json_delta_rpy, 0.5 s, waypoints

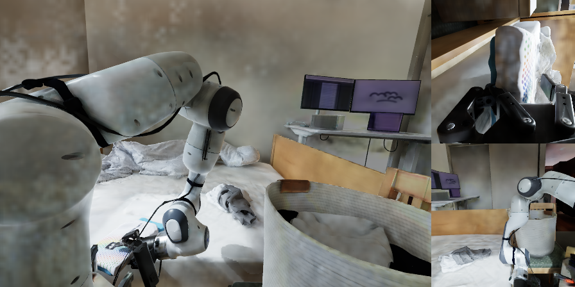R 263 261 24, -34 88 -34, -6 34 94, 60. Camera -73 -303 552, 86 48 -17, 49 -87 5

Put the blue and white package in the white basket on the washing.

{"arm": {"position": {"x": -0.9, "y": -5.8, "z": 36.1}, "rotation": {"roll": -0.3, "pitch": 0.0, "yaw": 0.5}, "grip": 0.00}}
